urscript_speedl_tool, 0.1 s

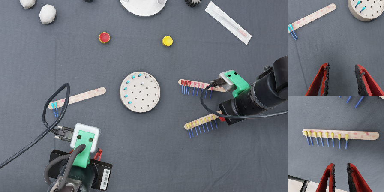R 365 641 18, -5 96 -27, 94 14 32, 14. L 36 607 -52, 27 88 39, 95 -19 -25, 36. Camera 719, 24 97 10, 97 -24 0

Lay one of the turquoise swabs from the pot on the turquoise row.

speedl(in_tool([-0.191, 0.126, -0.086, 0.14, 0.87, 0.32]), a=5) # right
rq_move(127) # right
speedl(in_tool([0.129, 0.115, 0.204, 0.15, 1.65, 0.41]), a=5) # left
rq_move(222) # left
